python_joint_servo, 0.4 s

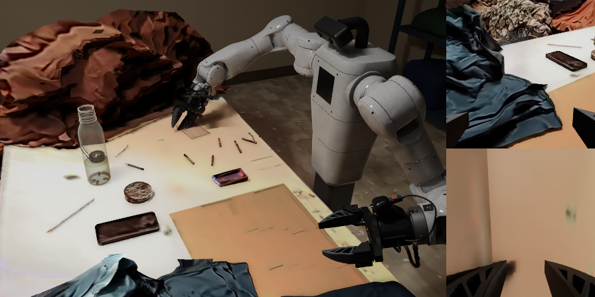R joints 1 7 -26 -97 -13 -16 24, 428 -456 21, 62 21 -76, 71 25 65, 30. L joints 122 -78 -164 -124 -22 31 -81, 258 416 187, 90 -35 -28, -37 -93 -4, 90. Camera 631 957 789, -23 -82 -52, -96 27 0
right.servo_j([0.020, 0.125, -0.458, -1.698, -0.220, -0.272, 0.412])
right.gripper.move(0.030)
left.servo_j([2.128, -1.360, -2.871, -2.160, -0.378, 0.535, -1.407])
left.gripper.move(0.090)

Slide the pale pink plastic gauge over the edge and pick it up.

right.servo_j([0.004, 0.299, -0.452, -1.834, -0.222, -0.156, 0.443])
